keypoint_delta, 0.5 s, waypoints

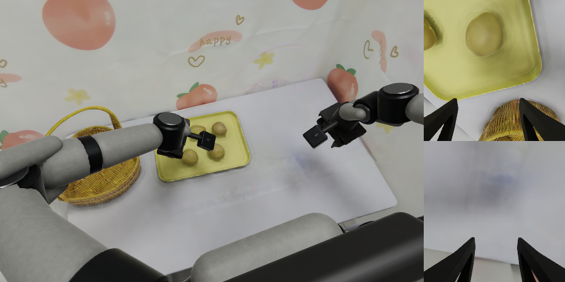R 324 664 361, 0 100 1, -49 -1 87, 43. L -111 709 360, -14 98 10, -18 7 -98, 61. Camera 822, 0 88 47, 100 0 0

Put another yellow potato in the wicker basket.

R498500499501500496497500504 L545503508510498483508504493
